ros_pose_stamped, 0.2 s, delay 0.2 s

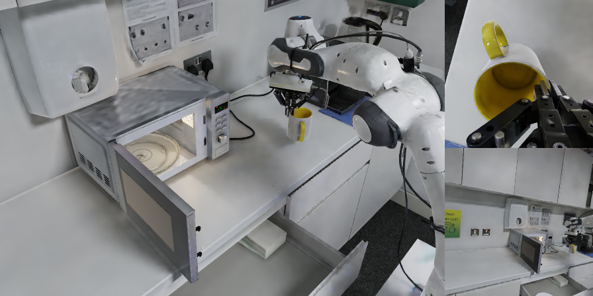R 676 -263 138, -1 -1 -100, 93 37 -1, 6. Camera -11 796 879, 56 -58 -58, -72 -69 0
pose: {position: {x: 0.6763, y: -0.2633, z: 0.1385}, orientation: {x: -0.561, y: -0.828, z: 0.005, w: 0.002}}
gripper: {position: 0.0060}

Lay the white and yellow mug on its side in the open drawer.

pose: {position: {x: 0.6508, y: -0.1968, z: 0.1496}, orientation: {x: -0.467, y: -0.882, z: -0.063, w: 0.022}}
gripper: {position: 0.0000}
